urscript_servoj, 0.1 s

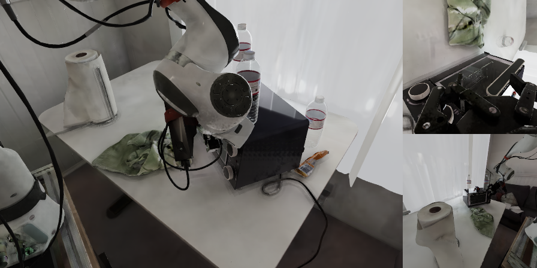R joints -12 9 -16 -136 60 120 -48, 480 -85 192, 27 67 -69, 27 64 72, 86. Camera 155 -573 634, 42 66 -62, 81 -58 -6
servoj([-0.2155, 0.1500, -0.2814, -2.3695, 1.0397, 2.1007, -0.8403])
rq_move(2)

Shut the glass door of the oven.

servoj([-0.2226, 0.0290, -0.3120, -2.4480, 0.9731, 2.0840, -0.8055])
rq_move(1)
